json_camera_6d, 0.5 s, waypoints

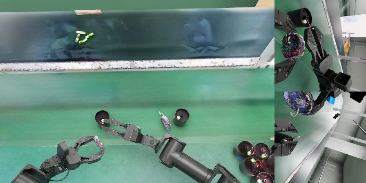R -155 160 1157, -92 -24 32, 31 -93 19, 21. L -178 246 1115, 72 -30 62, 64 64 -44, 75. Camera 1210, 0 -48 -88
{"right": {"position": [-0.155, 0.160, 1.157], "rotation": [-0.249, -0.268, -0.930, 0.312, -0.932, 0.185], "gripper": 0.021}, "left": {"position": [-0.178, 0.246, 1.115], "rotation": [0.266, -0.712, -0.650, 0.638, 0.635, -0.435], "gripper": 0.075}}

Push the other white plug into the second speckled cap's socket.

{"right": {"position": [-0.155, 0.160, 1.157], "rotation": [-0.250, -0.269, -0.930, 0.311, -0.932, 0.186], "gripper": 0.000}, "left": {"position": [-0.184, 0.240, 1.122], "rotation": [0.328, -0.726, -0.604, 0.654, 0.636, -0.409], "gripper": 0.060}}
